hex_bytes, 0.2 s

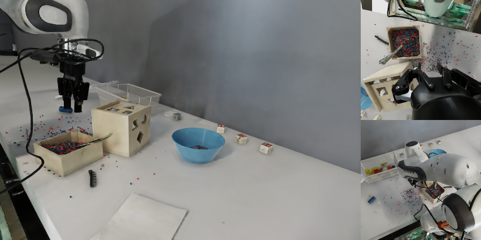R -348 232 709, -5 99 -12, -83 2 55, 56. Camera 360, 2 33 94, 100 -6 0

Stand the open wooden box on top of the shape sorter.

8D679D85B80381E7EB5B3
